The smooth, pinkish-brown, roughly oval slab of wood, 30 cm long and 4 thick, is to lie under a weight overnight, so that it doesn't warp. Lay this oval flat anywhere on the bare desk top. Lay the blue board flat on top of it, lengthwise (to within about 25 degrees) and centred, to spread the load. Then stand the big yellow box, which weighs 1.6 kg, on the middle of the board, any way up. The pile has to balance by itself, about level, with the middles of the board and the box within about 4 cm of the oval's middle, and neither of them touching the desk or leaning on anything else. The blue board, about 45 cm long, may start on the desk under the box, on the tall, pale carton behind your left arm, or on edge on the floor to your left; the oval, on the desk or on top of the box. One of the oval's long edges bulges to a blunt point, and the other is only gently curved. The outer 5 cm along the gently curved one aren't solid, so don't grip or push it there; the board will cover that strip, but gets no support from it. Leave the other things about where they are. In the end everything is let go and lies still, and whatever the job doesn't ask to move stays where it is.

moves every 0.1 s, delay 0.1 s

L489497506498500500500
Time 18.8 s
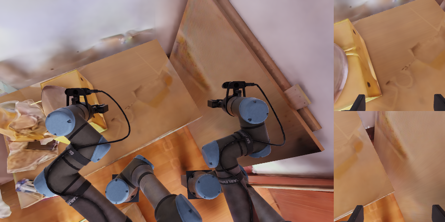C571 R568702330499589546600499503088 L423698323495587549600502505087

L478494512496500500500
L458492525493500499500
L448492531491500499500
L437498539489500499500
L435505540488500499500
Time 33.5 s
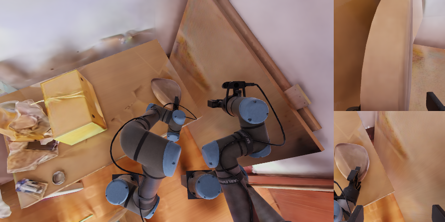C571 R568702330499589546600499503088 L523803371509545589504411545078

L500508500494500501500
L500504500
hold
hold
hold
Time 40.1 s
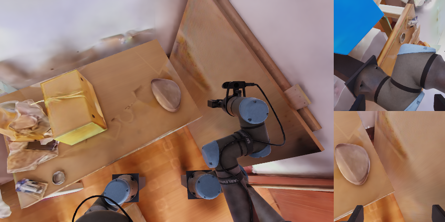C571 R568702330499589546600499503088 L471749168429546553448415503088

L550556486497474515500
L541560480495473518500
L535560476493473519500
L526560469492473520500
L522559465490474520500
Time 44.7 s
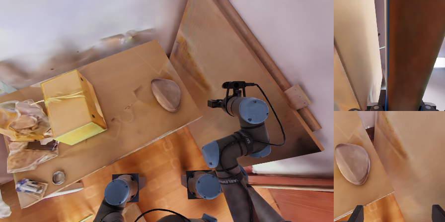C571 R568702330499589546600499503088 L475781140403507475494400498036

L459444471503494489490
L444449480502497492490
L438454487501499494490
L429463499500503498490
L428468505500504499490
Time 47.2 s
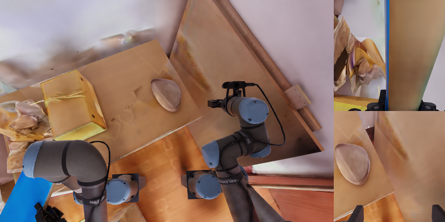C571 R568702330499589546600499503088 L360734223428509569488401501036

L505487579496527499490
L509487580496528499490
L517488578495528500490
L521488577495528500490
L529489575494528500490
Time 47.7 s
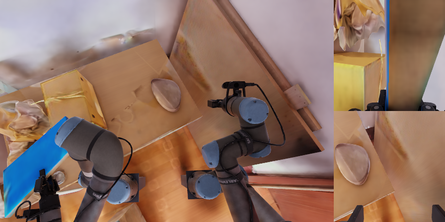C571 R568702330499589546600499503088 L364729258464516592489401513036

L533489573495529500490
L539491570494530501490
L542491567495531502490
L548494564495531501490
L551495562495532501490
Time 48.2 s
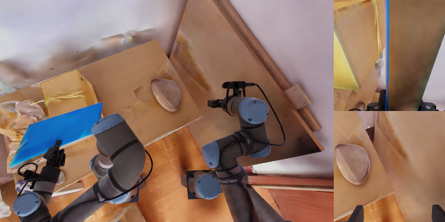C571 R568702330499589546600499503088 L381725290509524597500403524036

L554499559495532501490
L555500558496532502490
L558505555497532501490
L559508553497532501490
L560513551497531500490
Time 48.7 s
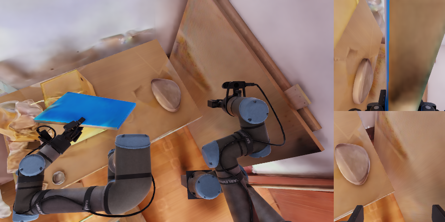C571 R568702330499589546600499503088 L406725316553531579515405527036

L560514550497530500490
L560517549498528500490
L560519548498527499490
L560522547499525499490
L560524546498524498490
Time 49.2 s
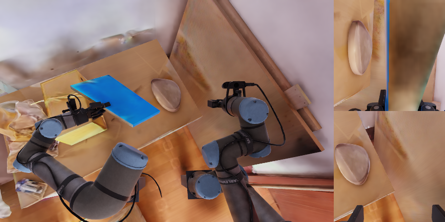C571 R568702330499589546600499503088 L433733338582534546527406521036

L560526545499521498490
L559528544499520497490
L559530543500518496490
L559532542499517496490
L559534541500515495490
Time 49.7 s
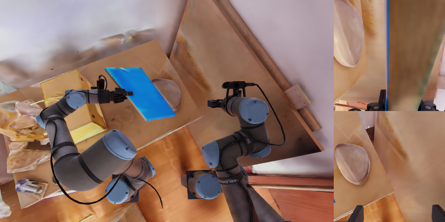C571 R568702330499589546600499503088 L460745358594531516529405513036

L558536541500513495490
L556538541500512494490
L555540541499510495490
L552544540500509494490
L551546540500507494490
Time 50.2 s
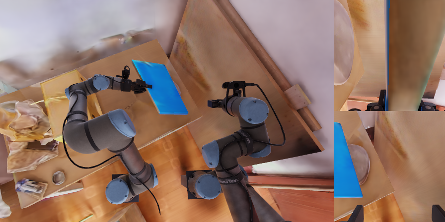C571 R568702330499589546600499503088 L485762376597523497523403509036

L539550532500505494490
L529551525500503496490
L513543512
L506532506
L501515500
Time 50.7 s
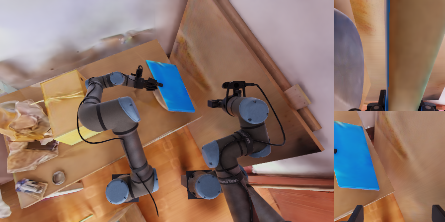C571 R568702330499589546600499503088 L499783387598517491518402507036

L501508500
L500501500
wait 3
L499509499
L499519498
L498527497
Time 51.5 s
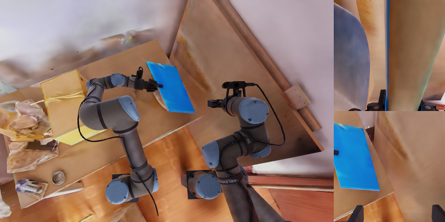C571 R568702330499589546600499503088 L499787387598517491518402507036

L497528497
L498521498497500504525
L499514499495500509525
L501507499494500513525
L501503500495500514518
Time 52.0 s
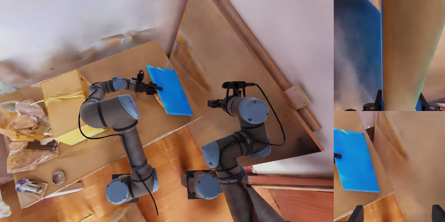C571 R568702330499589546600499503088 L498797386597523491524404511049

L501503500495500513506
L502503500495500513500
L502503500495500512500
L502502500496500511500
L500500500497500506500
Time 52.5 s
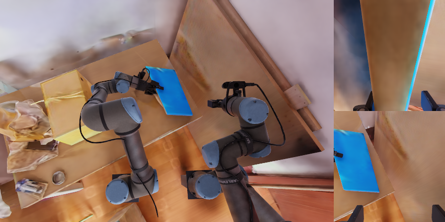C571 R568702330499589546600499503088 L499799386590541488543411518061

hold
hold
hold
hold
R493499506500497500460 L490500497499500504500
